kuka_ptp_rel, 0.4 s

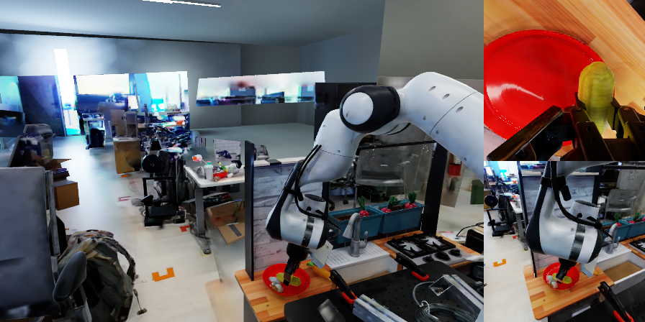R joints 18 56 7 -114 52 183 -74, 534 189 30, 17 15 -97, -68 74 0, 26. Camera -240 619 691, 92 -30 -24, -31 -95 0

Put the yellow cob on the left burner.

PTP_REL {A1 -10.16, A2 -1.56, A3 0.53, A4 -3.46, A5 5.76, A6 2.90, A7 5.87}
GRIP(0.4)
